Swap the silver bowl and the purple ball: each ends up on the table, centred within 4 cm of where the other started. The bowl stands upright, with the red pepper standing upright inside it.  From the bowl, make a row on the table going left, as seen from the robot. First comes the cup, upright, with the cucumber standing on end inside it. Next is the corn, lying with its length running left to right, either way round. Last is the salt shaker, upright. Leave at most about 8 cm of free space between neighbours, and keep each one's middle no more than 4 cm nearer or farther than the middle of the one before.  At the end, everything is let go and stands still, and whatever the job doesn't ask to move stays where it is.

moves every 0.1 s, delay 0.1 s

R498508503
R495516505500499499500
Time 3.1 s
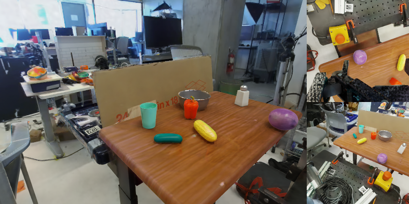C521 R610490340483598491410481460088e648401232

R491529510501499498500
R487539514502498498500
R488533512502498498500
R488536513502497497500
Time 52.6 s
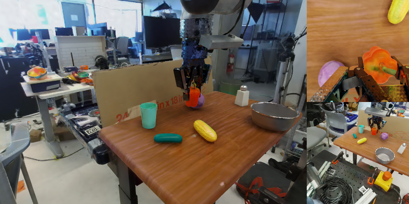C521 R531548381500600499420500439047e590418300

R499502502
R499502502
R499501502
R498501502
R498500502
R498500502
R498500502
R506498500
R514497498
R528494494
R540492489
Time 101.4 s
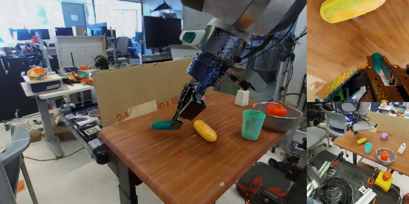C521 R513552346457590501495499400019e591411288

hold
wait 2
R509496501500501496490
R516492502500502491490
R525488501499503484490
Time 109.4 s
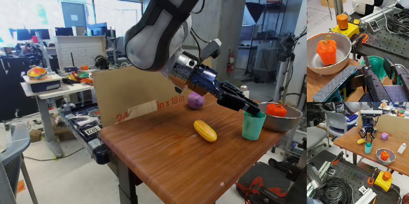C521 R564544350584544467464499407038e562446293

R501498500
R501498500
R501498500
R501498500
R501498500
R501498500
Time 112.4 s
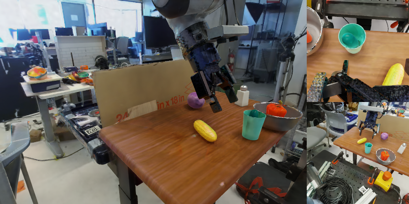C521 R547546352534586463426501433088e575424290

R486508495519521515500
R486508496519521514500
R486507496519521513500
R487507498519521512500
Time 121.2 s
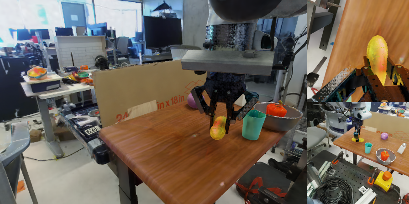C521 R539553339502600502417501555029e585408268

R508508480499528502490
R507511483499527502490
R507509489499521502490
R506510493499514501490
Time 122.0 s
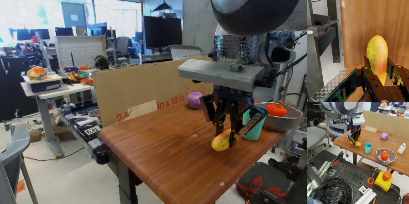C521 R540558334501600501437500578029e582409266

R504509497499504500490
R503506498499504501490
R502504499499504501490
R501503499499503502490
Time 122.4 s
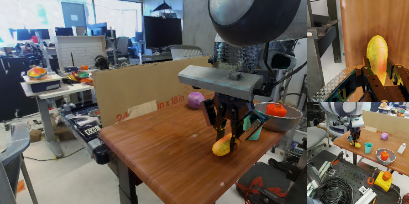C521 R541560334502600501438500579029e581410266

R500503499499503502490
R500503499499503501490
R501502499
R501502499
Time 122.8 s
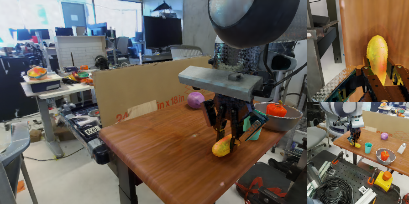C521 R541561334502600501439500579029e581410266

R500502499
R500502499499502501540
R500501499499502501540
R500501500499501501540
R500500500500500501540
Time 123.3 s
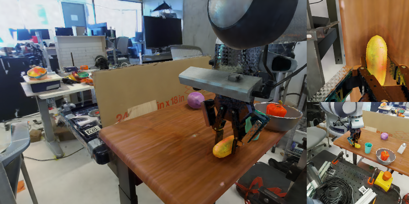C521 R541561333501600500441500580048e581411266

R500500500500500501540
R499500500500499500531
R500499499500499500521
R500499500500499500512
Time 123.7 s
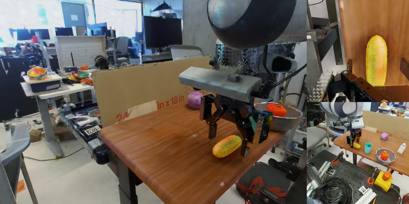C521 R541561333501600500441500581086e581411267

hold
hold
hold
R500490500500498500500
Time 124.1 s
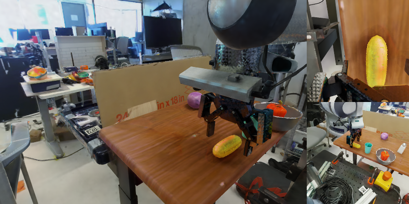C521 R541561333501600500441500581088e581410267

R500481500
R502466503500493500500
R505454503499490500500
R509452504497489501500
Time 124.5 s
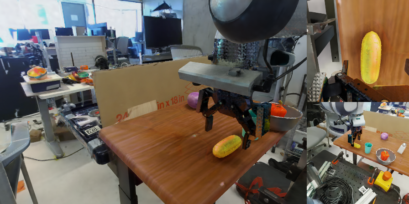C521 R541557336501600503436499577088e583409266

R513455504496489501500
R519464510496487501500
R524472515496484500500
R528482521496481500500
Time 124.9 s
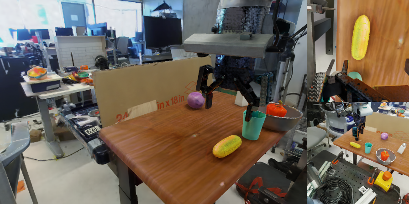C521 R544544343500600503425498566088e593404268

R530490527496480500500
R525494523497483499500
R523496526497482499500
R521498528497480499500
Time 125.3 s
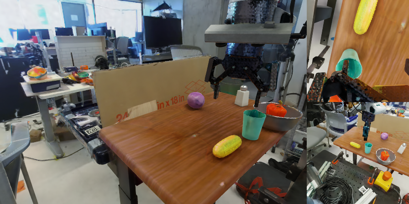C521 R552542353499600503414498551088e596403272

R517499524497483499500
R519501528497482498500
R520503531498480498500
R515504526498483498500
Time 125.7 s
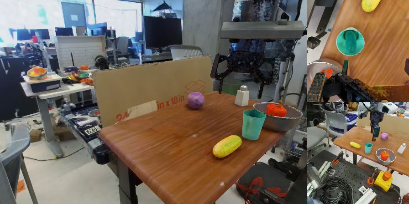C521 R557541361499600502407498536088e597403276

R518505529498482498500
R519505532497480498500
R515505527497483498500
R518505530497483498500
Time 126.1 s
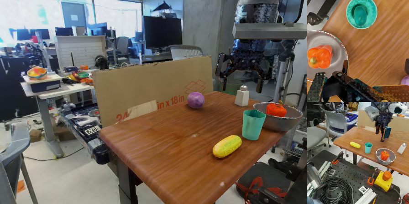C521 R564541372499600502401499515088e595406281

R519505532498481498500
R515505528498483499500
R517505531498483499500
R519505533497481499500
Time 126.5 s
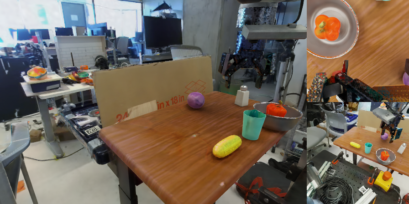C521 R570542381499600502400499497088e594408286

R517505531497483499500
R519505534497483499500
R519506535498483499500
R516506532498485499500
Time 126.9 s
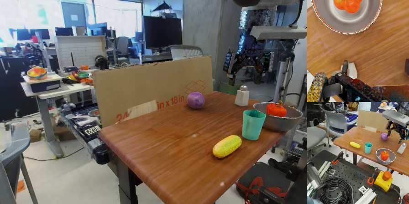C521 R575542390499600502402499481088e594411292

R514506529497487499500
R511506525497489499500
R509505522497491499500
R507505518498493499500
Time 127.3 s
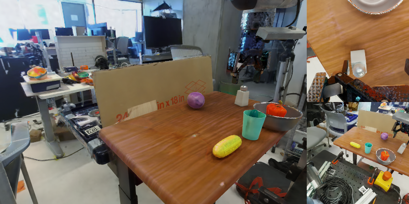C521 R581543400499600502406500466088e594415298

R505504515498494499500
R504504511498495500500
R503504509497496500500
R503504508497497500500
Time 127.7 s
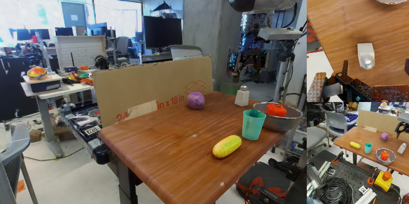C521 R583543404500600502408501462088e594417301

R503503508497497500500
R503503508498497500500
R502503506
R501503503
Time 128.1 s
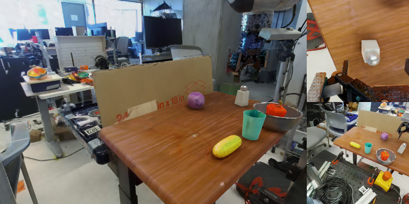C521 R584543407500600502409501459088e594418303

R499503501
R498503499
R498503499
R499503499
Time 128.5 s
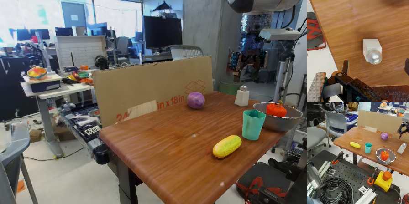C521 R584543407500600501409500458088e594419304

R500502500
hold
hold
hold
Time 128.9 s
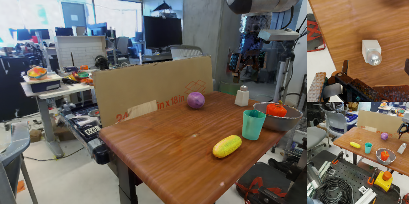C521 R584544408500600500409500458088e593420304

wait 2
R500506500
R500513502500501500500
R500522502500502500500
R501528504
R501529505
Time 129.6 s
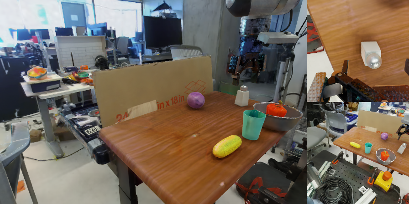C521 R584548407499600498409498459088e593421306

R501527506
R501521507
R501516507
R501509507503501499460
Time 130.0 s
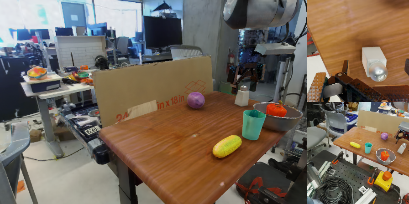C521 R584556407499600497409498460088e591425309

R501504506503501499460
R500501506503501499460
R500500505503501500460
R500500505503501500460
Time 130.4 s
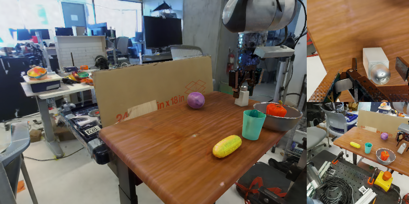C521 R584556407500600497408499460060e591426309

R501500505503501499460
R501500503502500499460
R501500501501500499466
R501500500501500499470
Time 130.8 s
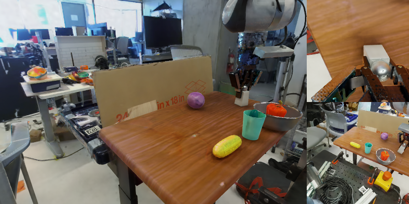C521 R584556408499600500408499460030e591426309

R501500499500500499470
R501493496500500499470
R502485494
R502472494
R502459494
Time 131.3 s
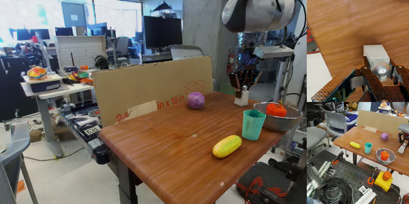C521 R584556409500600500409500460030e591425309

R502462493
R502470490
R503482487497501500490
R504490486497501499490
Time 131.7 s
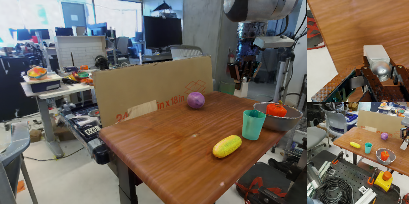C521 R583548411499600503409500459030e592422307

R505493486497501499490
R504493486497501499490
R503492489
R502492492
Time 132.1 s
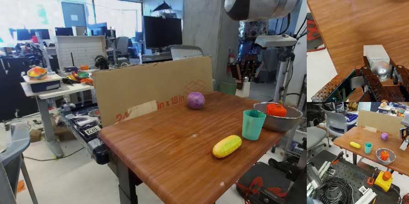C521 R584547408500600500408500460030e593421306

R501494496
R500497498
hold
hold
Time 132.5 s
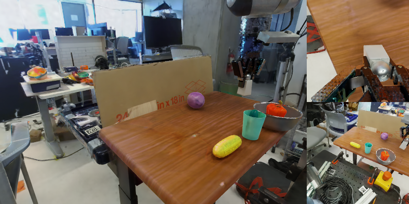C521 R585545407500600500408499460030e594420305

R500502502
R500502502
R500502502
R500502502
R500502502
R500502502
R500502502
R500502502
R500502502
R500502502
R500501502
R500501503
R500500503
R499500503
R499500503
R494499496
R489499489
R480498477
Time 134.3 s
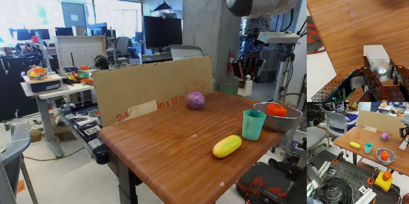C521 R584546406500600499408500460030e593420304

R475498465
R479497466
R479493461
R480490458
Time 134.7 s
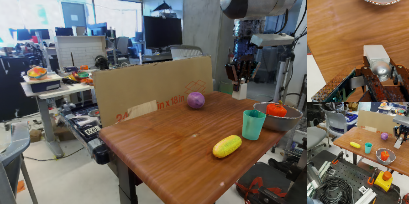C521 R576547400501600500409501460030e591418300

R479489453
R485490462
R484490460
R483490458
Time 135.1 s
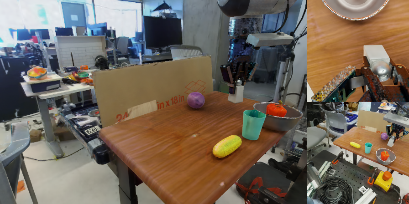C521 R569547390501600500409501460030e591414295

R480490454
R485491461
R484491460
R483491458
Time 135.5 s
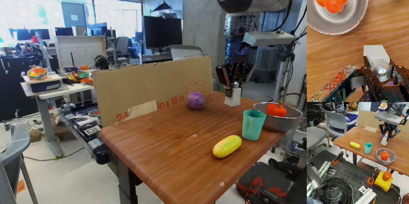C521 R562546381501600500409501460030e591411290

R480491455
R485491462
R484491461
R484491459
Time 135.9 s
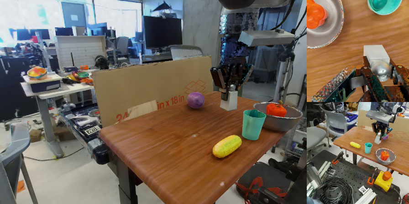C521 R556545372502600500409501460030e592409285

R481491455
R485492463
R484492461
R483492460
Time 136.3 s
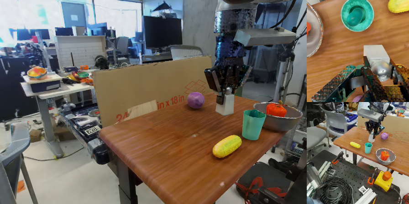C521 R549544362502600500409502460030e593406281

R480492456
R485492463
R483492462
R482492460
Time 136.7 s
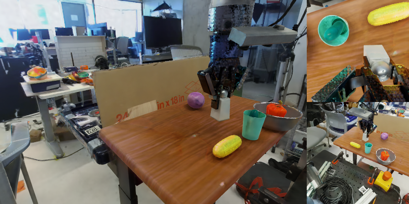C521 R542544353502600501408502460030e594405277

R479492456
R484493463
R483494461
R482494460
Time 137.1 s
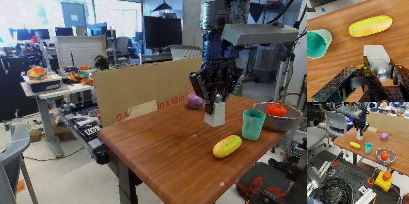C521 R535543343502600501408502460030e594404274

R480493458
R477495454
R476497453
R482498461
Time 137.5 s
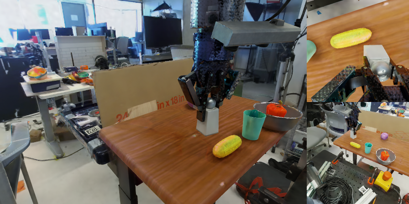C521 R527543332501600501408502460030e594403271

R486504465
R488509469
R494508477
R495514482
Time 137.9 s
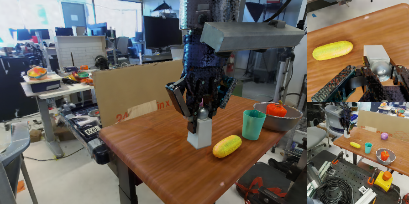C521 R522544324501600501409501459030e593404269

R497518486
R497520488
R499521490
R500519492
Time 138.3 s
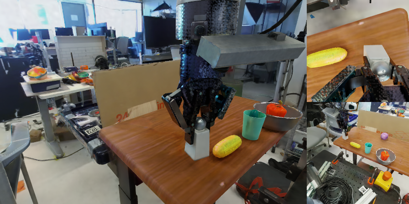C521 R521548321501600501409501460030e590405268

R500516494
R501513495
R501509496
R501508497
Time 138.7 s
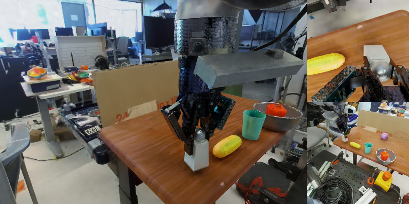C521 R521552320501600502408502461030e587407268

R501508497
R501507497
R501506498
R501504498e502500507
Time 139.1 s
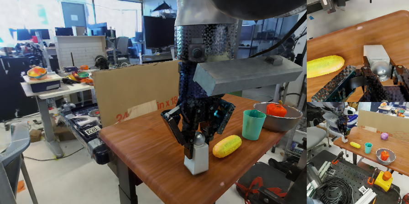C521 R521554320501600502408502461030e586407268

R500503498
R501502498
R501501499
R501501499
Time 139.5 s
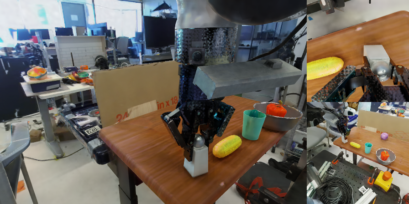C521 R521555320501600501408501461030e585408269

R501501498
R501500498499500501522
R501500498499500500522
R501500498500500500522
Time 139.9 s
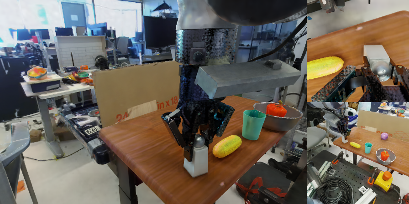C521 R521555320500600500408500460034e586408270

R501499498500500500515
R501499498500500500505
hold
hold
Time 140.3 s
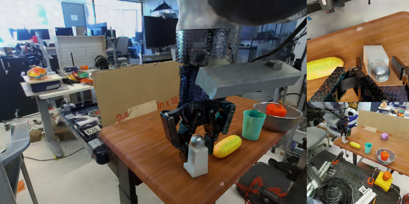C521 R521555320500600500408500460053e586408270

hold
hold
hold
hold
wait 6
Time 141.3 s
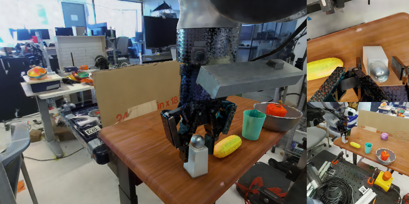C521 R521555319500600500408500460053e587407269

R501492501
R501484501
R501470501
R503459501
R505452499499501498536
R506448499499501498536
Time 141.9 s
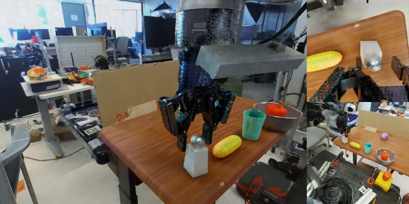C521 R519546320498600501409499459056e592404269

R506451498499502498533
R506456499500502498523
R506464500500502498513
R506470500500501497500
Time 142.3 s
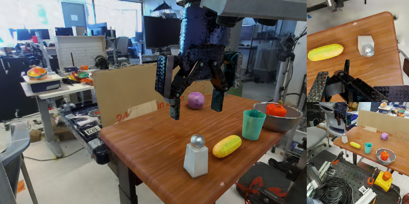C521 R519533319497600500409497459089e602400268

R506481501500501497500
R506489502500502497500
R505495503501502496500
R505498504501502496500
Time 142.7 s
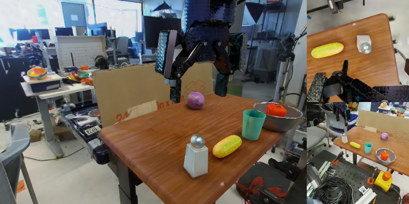C521 R520528318497600499409497459089e607398268

R504499504501501496500
R504499504501501496500
R502498504501501497500
R500498504
